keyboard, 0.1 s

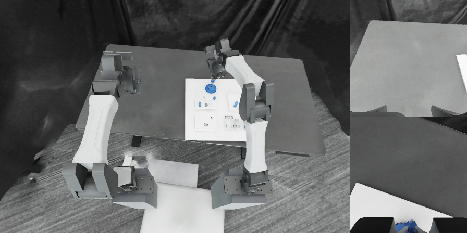R 196 814 659, -15 86 49, 95 0 30, 11. L -193 641 476, 2 66 75, 100 1 -3, 74. Camera 871, -1 88 47, 100 1 0

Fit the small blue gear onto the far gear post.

R> x11
